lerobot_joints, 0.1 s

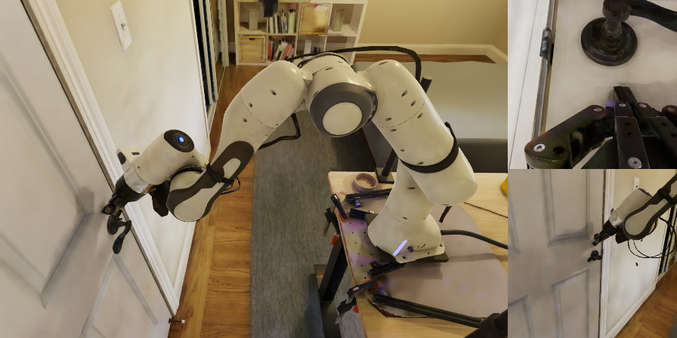R joints -3 43 3 -95 -7 184 3, 846 11 196, 72 2 -69, -2 100 0, 2. Camera 434 540 859, 0 -72 -69, -100 0 0
{"j1.pos": -2.9, "j2.pos": 42.7, "j3.pos": 3.2, "j4.pos": -95.4, "j5.pos": -7.0, "j6.pos": 183.9, "j7.pos": 3.3, "grip.pos": 2}

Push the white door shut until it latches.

{"j1.pos": -3.0, "j2.pos": 45.5, "j3.pos": 3.6, "j4.pos": -90.4, "j5.pos": -7.1, "j6.pos": 180.7, "j7.pos": 2.9, "grip.pos": 2}
